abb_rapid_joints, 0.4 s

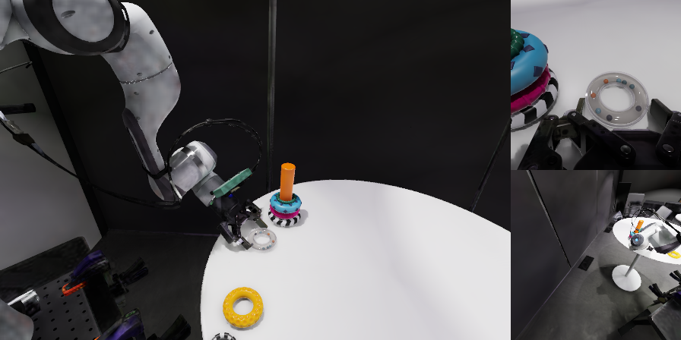R joints 5 44 3 -116 -84 123 -24, 563 -98 10, 20 -80 -56, -97 -25 0, 88. Camera 186 -487 528, 60 64 -48, 72 -69 -1
MoveAbsJ [4.6,43.8,3.2,-116.0,-83.9,122.8,-23.6], vmax, fine, tool0;
g_MoveTo 87.6;

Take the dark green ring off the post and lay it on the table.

MoveAbsJ [4.9,42.7,3.6,-116.8,-83.1,122.3,-24.0], vmax, fine, tool0;
